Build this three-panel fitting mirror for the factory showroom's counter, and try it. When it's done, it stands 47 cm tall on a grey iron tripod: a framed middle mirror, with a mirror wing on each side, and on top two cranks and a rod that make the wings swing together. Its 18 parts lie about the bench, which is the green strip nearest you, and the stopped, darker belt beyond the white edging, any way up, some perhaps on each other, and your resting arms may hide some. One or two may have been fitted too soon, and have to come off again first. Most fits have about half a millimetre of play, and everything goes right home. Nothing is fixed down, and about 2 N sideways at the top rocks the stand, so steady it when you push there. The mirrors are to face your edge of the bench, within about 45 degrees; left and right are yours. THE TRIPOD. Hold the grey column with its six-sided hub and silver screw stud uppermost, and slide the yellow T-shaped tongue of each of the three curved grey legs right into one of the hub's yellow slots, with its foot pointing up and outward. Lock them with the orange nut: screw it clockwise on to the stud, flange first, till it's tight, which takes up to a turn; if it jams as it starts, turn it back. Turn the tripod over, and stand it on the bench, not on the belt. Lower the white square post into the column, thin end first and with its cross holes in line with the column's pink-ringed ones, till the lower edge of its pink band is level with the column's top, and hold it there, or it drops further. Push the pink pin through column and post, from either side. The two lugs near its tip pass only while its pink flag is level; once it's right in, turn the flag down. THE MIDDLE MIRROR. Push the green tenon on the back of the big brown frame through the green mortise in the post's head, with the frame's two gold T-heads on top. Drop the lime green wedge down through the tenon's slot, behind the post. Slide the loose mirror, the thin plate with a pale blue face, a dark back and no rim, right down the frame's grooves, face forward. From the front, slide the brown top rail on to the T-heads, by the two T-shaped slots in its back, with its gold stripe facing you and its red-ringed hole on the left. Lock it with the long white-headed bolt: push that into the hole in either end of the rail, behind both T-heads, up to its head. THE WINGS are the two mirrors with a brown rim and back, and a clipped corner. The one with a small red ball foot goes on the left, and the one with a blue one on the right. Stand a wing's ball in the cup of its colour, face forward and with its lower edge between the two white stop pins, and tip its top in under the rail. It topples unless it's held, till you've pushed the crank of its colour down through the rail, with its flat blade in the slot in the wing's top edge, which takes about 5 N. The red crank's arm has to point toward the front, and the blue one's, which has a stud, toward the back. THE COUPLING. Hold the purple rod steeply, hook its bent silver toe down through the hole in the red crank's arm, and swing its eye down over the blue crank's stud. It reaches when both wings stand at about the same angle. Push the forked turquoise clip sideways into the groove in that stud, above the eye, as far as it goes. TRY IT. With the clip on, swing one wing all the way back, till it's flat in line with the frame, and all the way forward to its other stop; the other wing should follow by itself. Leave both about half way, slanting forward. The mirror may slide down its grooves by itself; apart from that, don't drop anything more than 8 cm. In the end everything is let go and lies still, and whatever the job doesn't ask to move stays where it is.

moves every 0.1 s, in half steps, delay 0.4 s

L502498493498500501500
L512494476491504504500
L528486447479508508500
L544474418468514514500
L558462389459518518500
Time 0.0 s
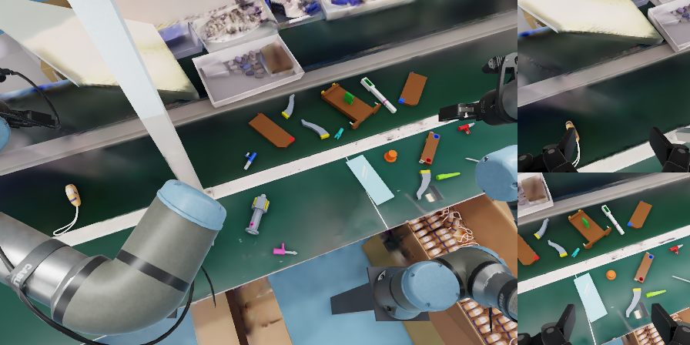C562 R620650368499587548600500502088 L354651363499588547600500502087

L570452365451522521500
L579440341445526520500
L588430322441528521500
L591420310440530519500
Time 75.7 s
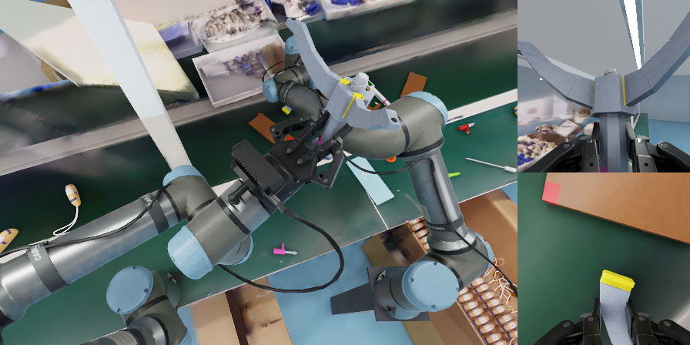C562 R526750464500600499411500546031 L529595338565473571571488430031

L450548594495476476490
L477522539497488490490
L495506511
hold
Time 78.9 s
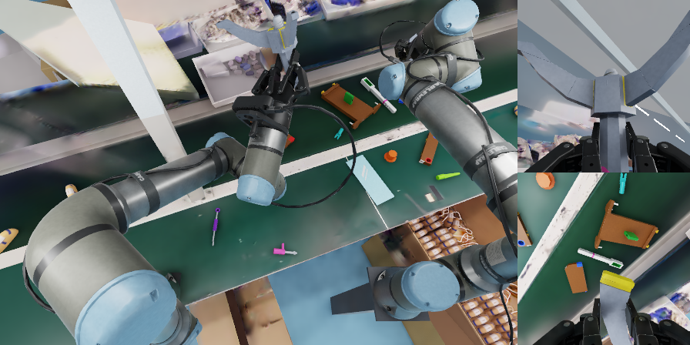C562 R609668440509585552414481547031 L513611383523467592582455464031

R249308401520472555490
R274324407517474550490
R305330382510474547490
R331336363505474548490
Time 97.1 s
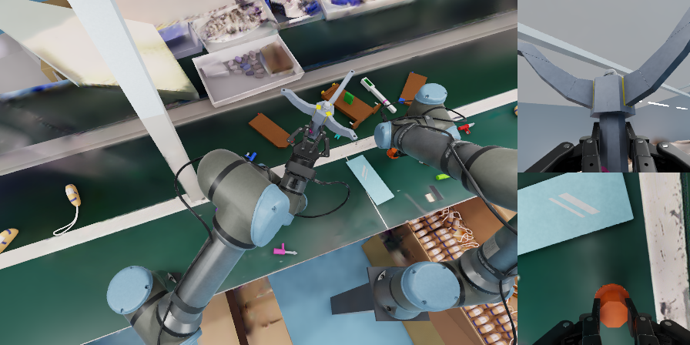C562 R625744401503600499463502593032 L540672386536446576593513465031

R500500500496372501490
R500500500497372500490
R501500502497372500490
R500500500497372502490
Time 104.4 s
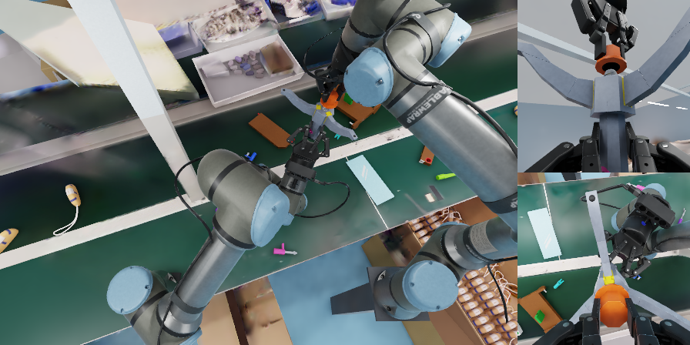C562 R542649383488599504404489476032 L540672386536446576593513465031

R500504500
R500506500
R500504500
R500504500
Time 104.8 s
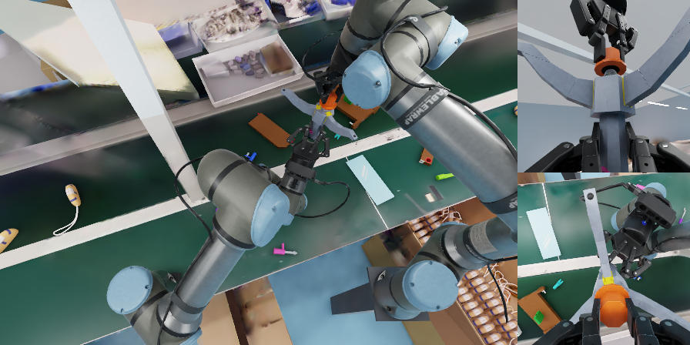C562 R542650383488599504404489476032 L540672386536446576593513465031

R500504500
R500504500
R500504500
R500504500
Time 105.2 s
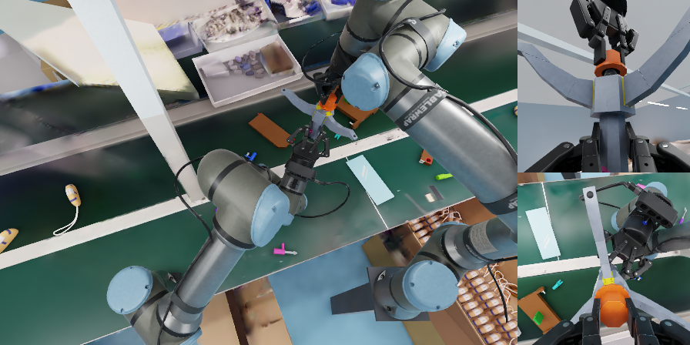C562 R542651383488599504404489476032 L540672386536446576593513465031

R500506500
R500502500501500502514
hold
hold
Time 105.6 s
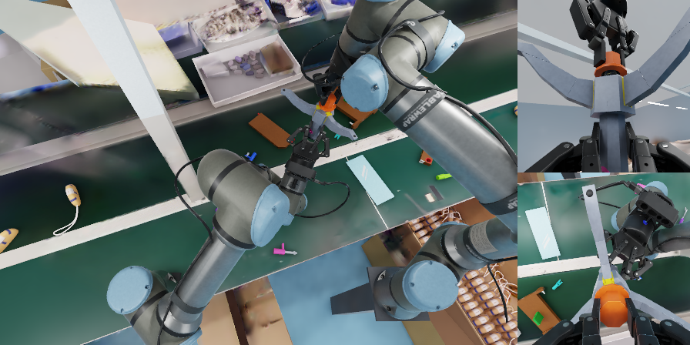C562 R541652383488599504404489476032 L540672386536446576593513465031

hold
R502500499500500500490
R502500499500500500490
R500500500500500500491
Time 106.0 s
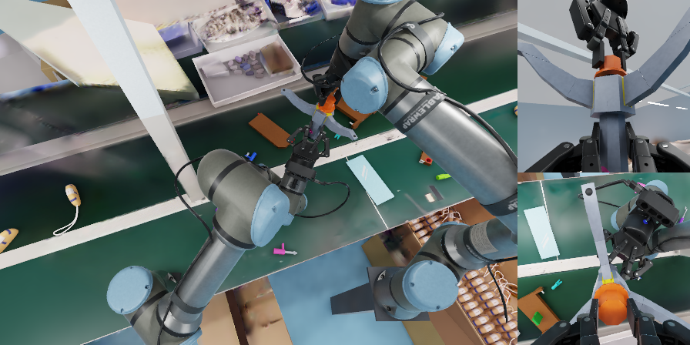C562 R541652383487599504404489476046 L540672386536446576593513465031

hold
hold
hold
hold
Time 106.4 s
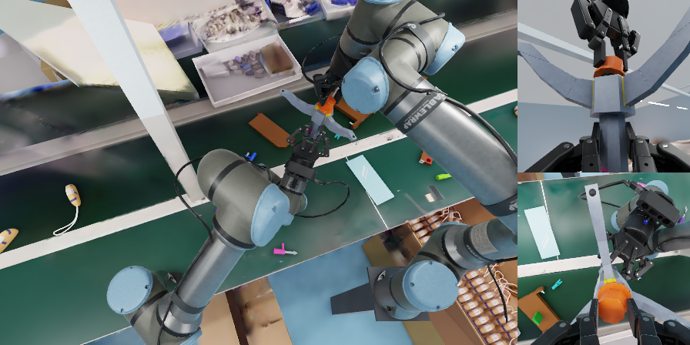C562 R542652383487599504404489476036 L540672387536446576593513465032

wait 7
R500502500497502500500
R500504500494506499500
R500506500493510500500
R500506500494512499500
R502504499496510501500
R502502499497506500464
R502502499500502500464
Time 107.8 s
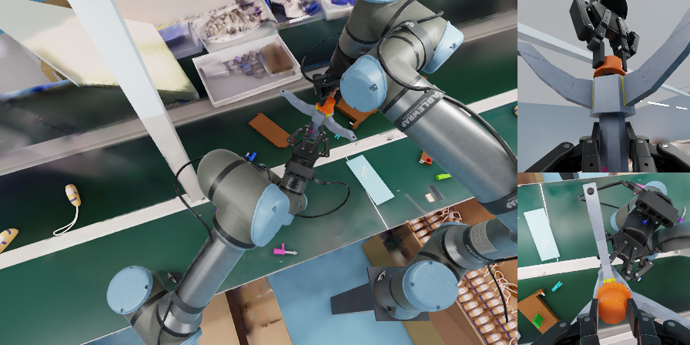C562 R541653383488599502403489479036 L540672386536446576593513465031

R501502502499500498464
R501500502500500500467
R501500502499500498467
R502500499500500500467
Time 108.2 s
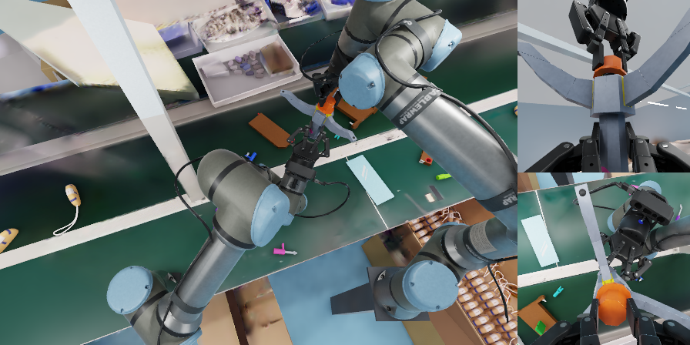C562 R541653383488599501402488483033 L540672386536446576593513465031

hold
hold
hold
hold
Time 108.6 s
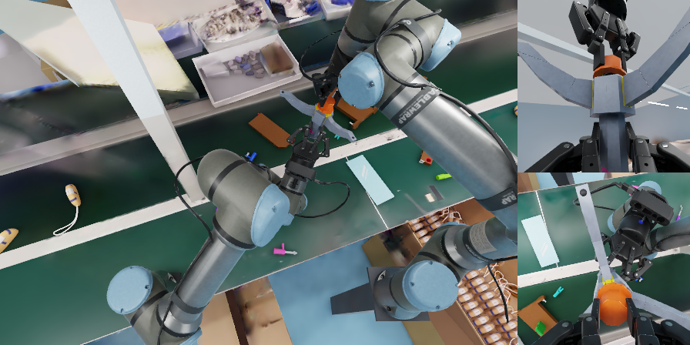C562 R541653383488599500402488483033 L540672386536446576593513465031

R501500502504502499490
R502500499508502501490
R503500500507502500490
hold
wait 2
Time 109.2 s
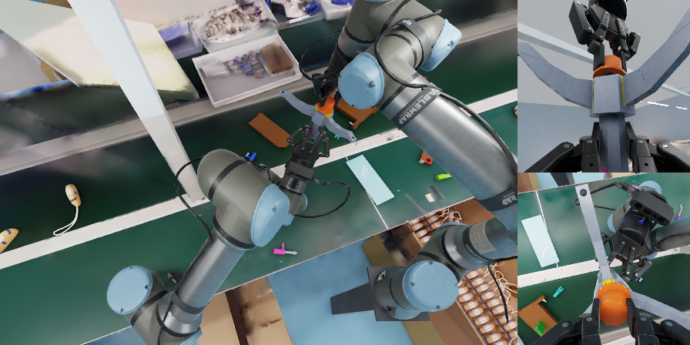C562 R541653383488599503402488483033 L540672386536446576593513465031

hold
R500500500500500500514
hold
hold
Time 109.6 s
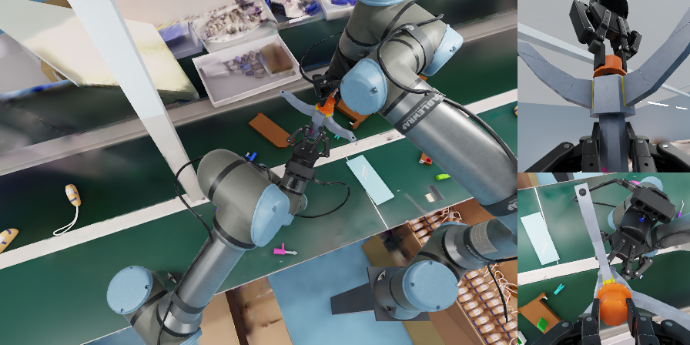C562 R541653383488599504402488483033 L540672386536446576593513465031

R500500500500500500496
R500500500500500500490
R500500500500500500490
hold
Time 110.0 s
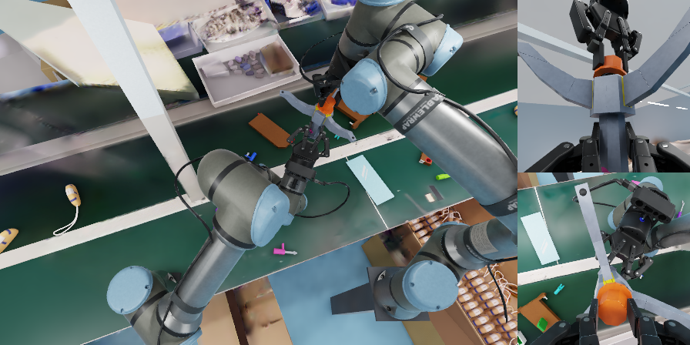C562 R541653383488599504402488483047 L540672386536446576593513465031

hold
hold
hold
hold
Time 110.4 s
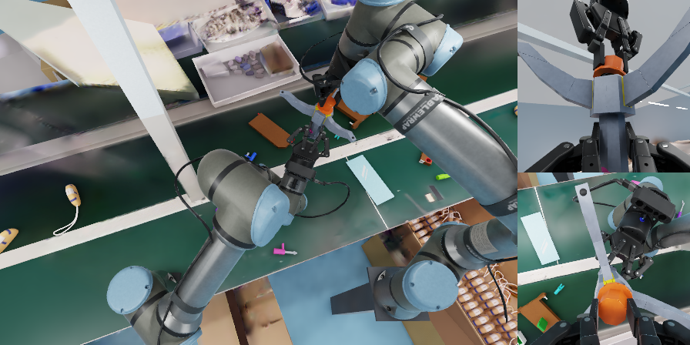C562 R541653383488599504402488483037 L540672386536446576593513465031

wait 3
R500500500494498509500
R501502502490498520500
R501502502484496529500
R503502500484498529500
R503500500489498518500
R501500502495500506500
hold
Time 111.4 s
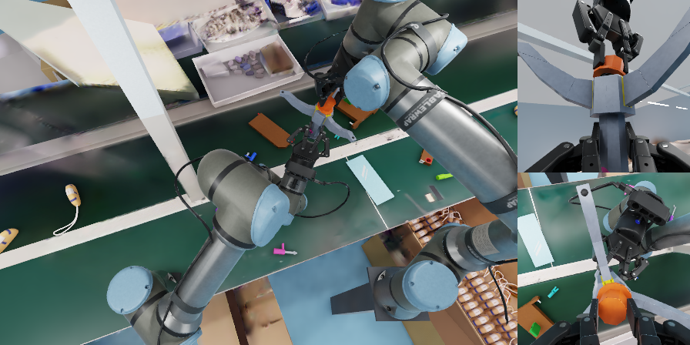C562 R541654383478598498404478483037 L540672386536446576593513465031

hold
hold
hold
R500500500506512508500
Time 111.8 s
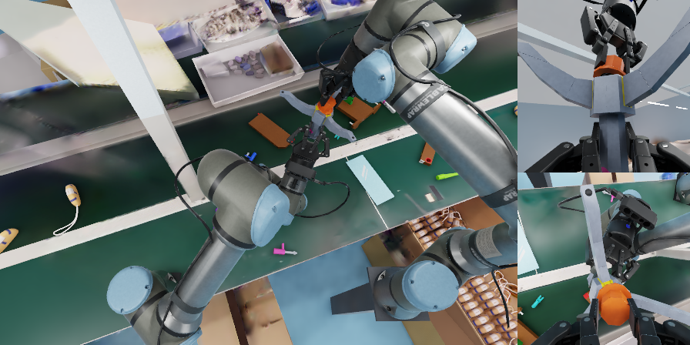C562 R542653383471595493406470484037 L540672386536446576593513465031

R499500498511524515500
R500500497508522514464
R502498499503510508464
R500498500500500500464
R502500499500500500469
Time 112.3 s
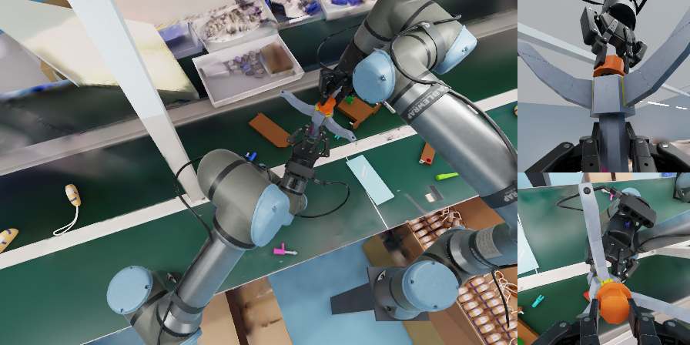C562 R542654383467594498406467489037 L540672386536446576593513465031

R502500499500500500469
R500500500500500500469
hold
hold
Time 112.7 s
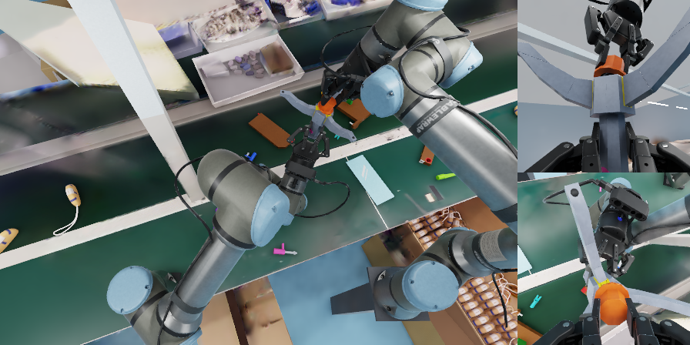C562 R541653383464593501407464492032 L540672386536446576593513465031

hold
hold
R500500500502486496490
R500500500501472492490
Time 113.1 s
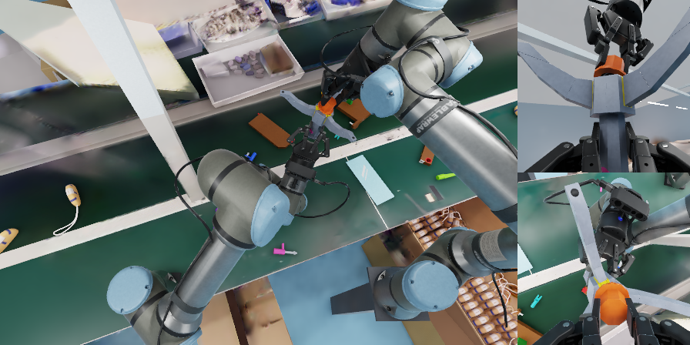C562 R542653383464593501407464492032 L540672386536446576593513465031

R500500500503460488490
R500500500502460486490
R500500500502460486490
R501500502502462486490
R500500503503462488490
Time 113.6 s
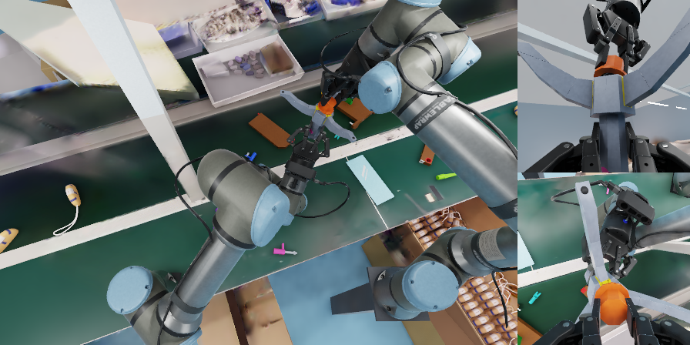C562 R541653383468595497408468479032 L540672386536446576593513465031

R500500503503460488490
R498500501502460486490
R498498501502460486490
R498498501509464491490
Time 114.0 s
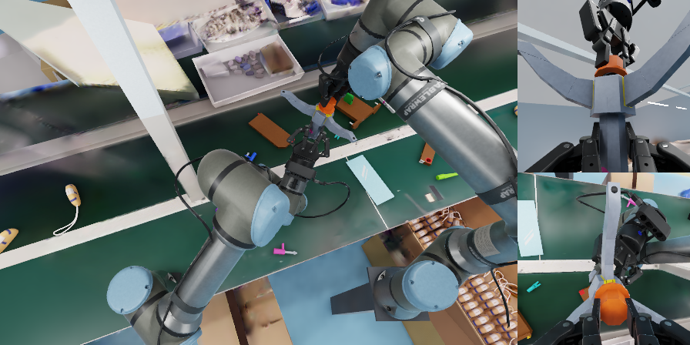C562 R542653383477597492413476457032 L540672386536446576593513465032

R500500500512464496490
R500500500517466500490
R500500497517466500490
R500500497517468500490
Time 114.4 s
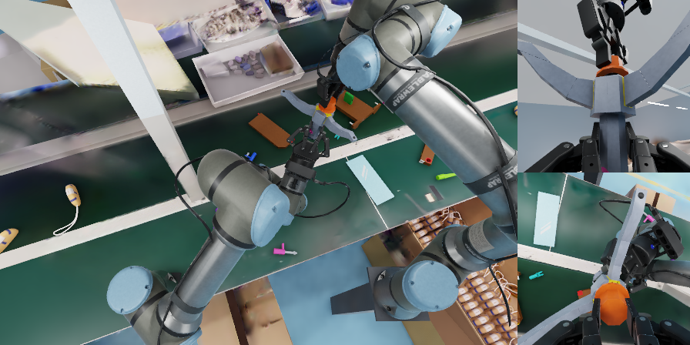C562 R541653383487599490425484436032 L540672386536446576593513465032

R500500497517468500490
R500500500516466498490
R500502500517466500490
R500504500510478500490
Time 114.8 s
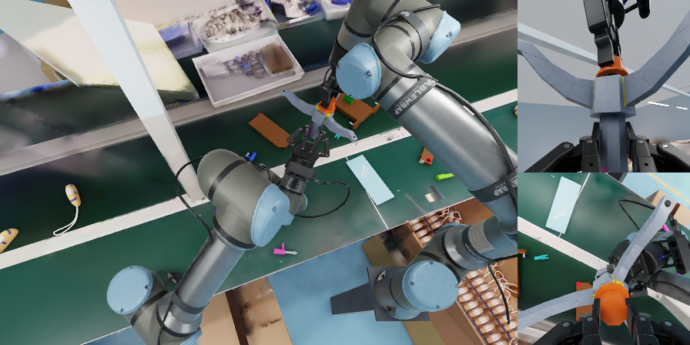C562 R541653383489599498440491421032 L540672386536446576593513465031

R500506497504492499490
R500504500
R500504500
R500504500
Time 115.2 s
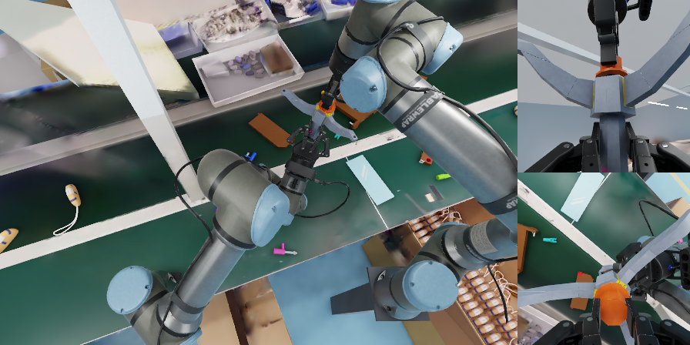C562 R541653383488599505456500410032 L540672387536446576593513465032

R500504500
R500504500
R500504500
R500504500
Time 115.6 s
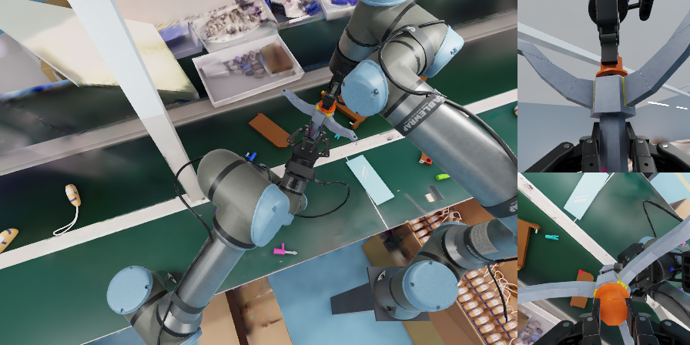C562 R541653383489599505456500410032 L540672387536446576593513465032

R500504500
R500504500
R500504500
R500504500
R500504500
R500504500
R499500498
R497496500498498501490
R498498501495532504490
R497500502491566504490
R498502501489594505490
R500500500488594504490
R500502500489592505490
R500502500488592504490
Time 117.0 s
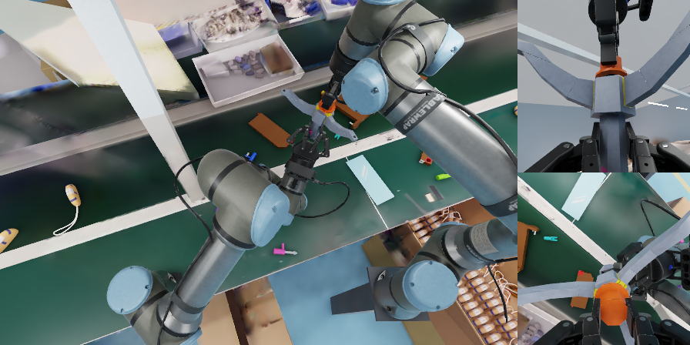C562 R541653383488599505441497419032 L540672386536446576593513465031

R498502501488592504490
R500502500488594504490
R500502500492560503490
R500502500497526502490
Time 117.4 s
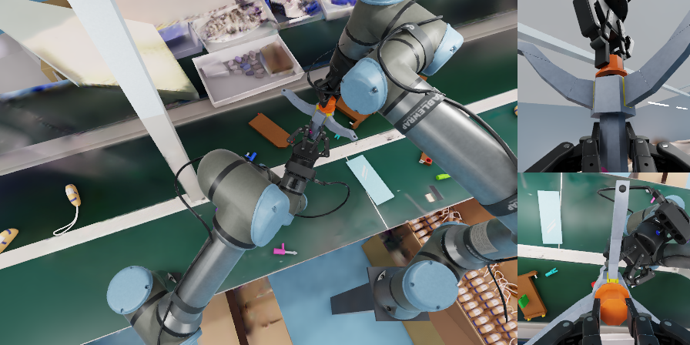C562 R541653383488599505407490466032 L540672386536446576593513465031

hold
hold
hold
hold
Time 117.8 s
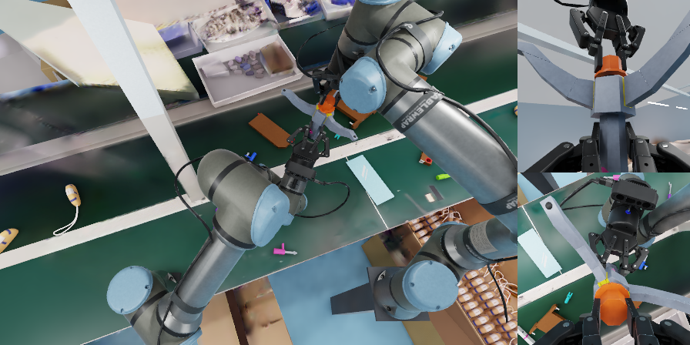C562 R541653384488599504401488506032 L540672386536446576593513465031

hold
R502502499500500503490
R502504499494534505490
R502504499489568505490
R502504499485594503490
R500504500487592502490
R500504500487592502490
R500504500488592504490
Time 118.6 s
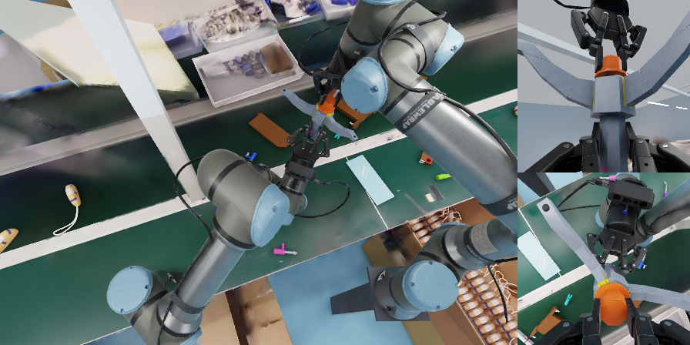C562 R542653384486599504404486524032 L540672386536446576593513465031

R502504499486594505490
R500504497486594505490
R500504497485594503490
R500504497487592502490
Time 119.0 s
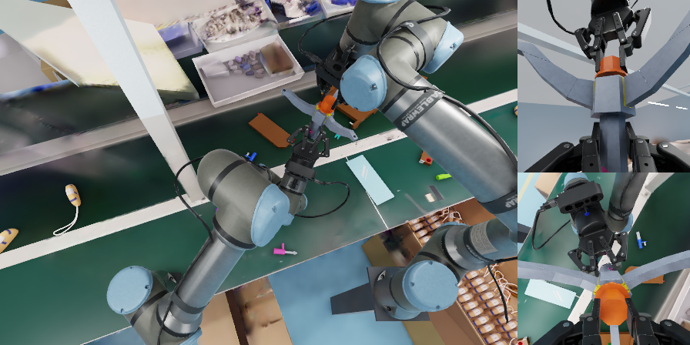C562 R542653384486599504434488574032 L540672386536446576593513465031

R499504498487592502490
R499504498485592503490
R499504498485594503490
R500504497486594505490
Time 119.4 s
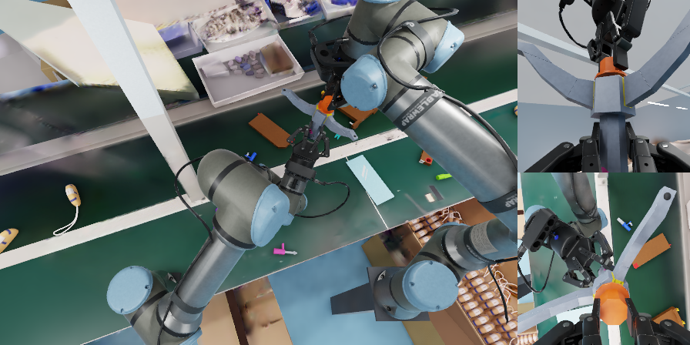C562 R542654383486599504487494599032 L540672386536446576593513465032

R499504498488594504490
R499504498488594504490
R498504497485592503490
R498504497485592503490
